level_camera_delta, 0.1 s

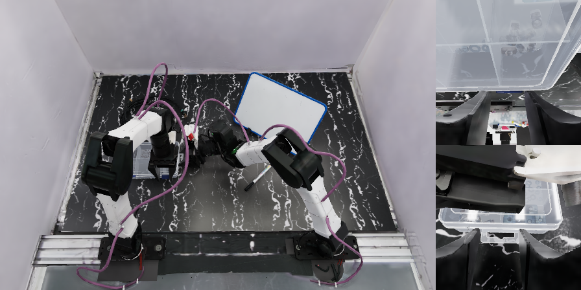R -137 914 489, -97 25 -2, -2 1 100, 42. L -189 909 414, 0 98 -20, 100 0 -1, 38. Camera 957, -1 86 51, 100 1 0

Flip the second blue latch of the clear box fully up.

R500500500500500500489 L500500493514499501499
